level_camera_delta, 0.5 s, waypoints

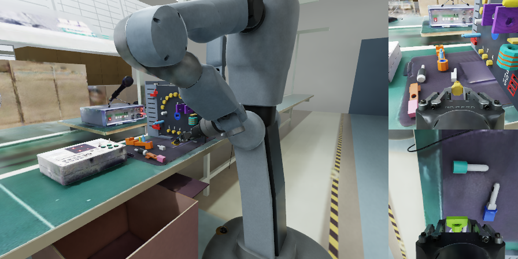R 188 257 1247, 25 86 44, -86 -1 51, 41. L -69 253 813, -62 48 62, 71 0 70, 23. Camera 309, 0 24 97, 100 0 0

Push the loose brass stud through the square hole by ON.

R506487498488504511459 L500493501500500500477
